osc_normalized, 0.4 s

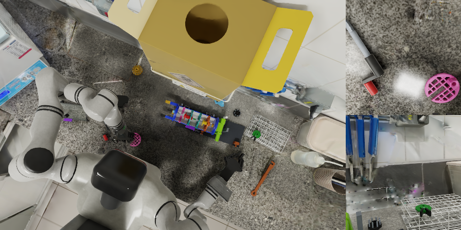R 265 -389 61, 94 -31 -17, -31 -95 0, 9. L 117 94 80, -32 -13 -94, 39 -92 0, 12. Camera 216 -84 933, 10 4 -99, 41 -91 0

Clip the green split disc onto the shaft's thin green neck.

[0.233, -0.076, 0.049, 0.000, 0.011, 0.007, -0.26, 0.000, 0.000, 0.000, 0.000, 0.000, 0.000, 0.62]
